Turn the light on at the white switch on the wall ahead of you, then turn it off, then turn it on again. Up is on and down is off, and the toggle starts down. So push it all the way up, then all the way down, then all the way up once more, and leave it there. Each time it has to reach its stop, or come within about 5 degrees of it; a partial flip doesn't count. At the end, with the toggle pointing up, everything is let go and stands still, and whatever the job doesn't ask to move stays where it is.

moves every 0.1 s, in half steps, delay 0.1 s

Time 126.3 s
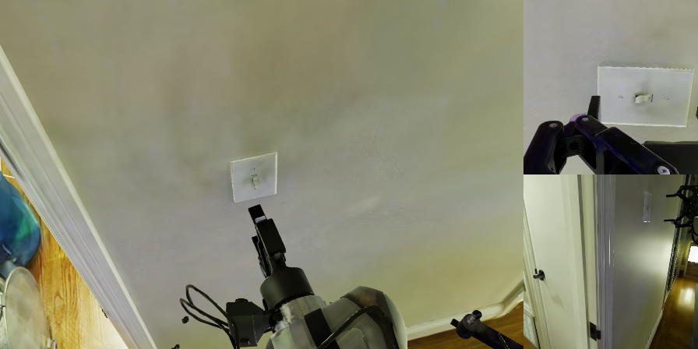C555 R497694365466503594497400502083e518622212

R514492532506512505500
R512492531506512505500
R509492525506508503500
R506494520504506501500
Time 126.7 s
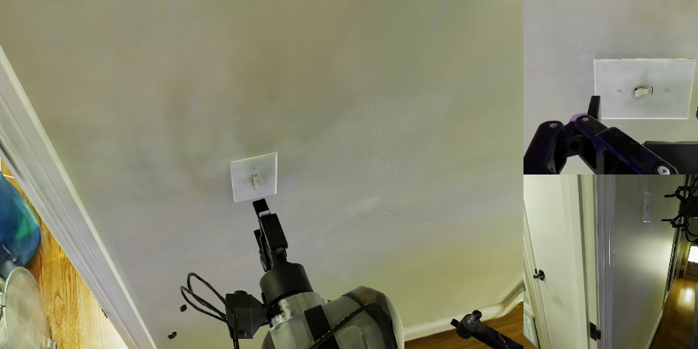C555 R498693368470501596500400502083e517622215

R505494515
R505492513
R503492511
R503492511
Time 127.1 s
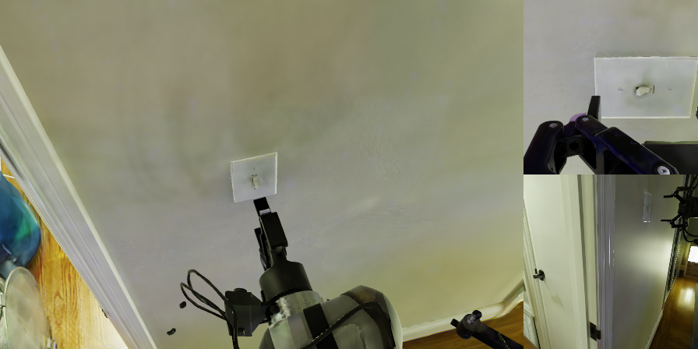C555 R499693368471501596500400501083e516622216

R503494511
R502496507
R502498504
hold
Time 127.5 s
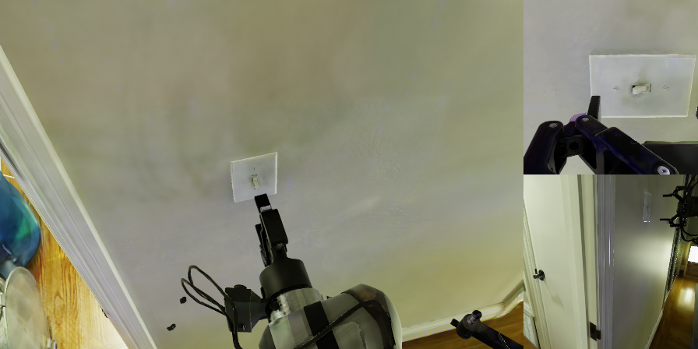C555 R499693370472500596500400500083e515622216

hold
hold
hold
R499500516500498500462
R498498531500498500462
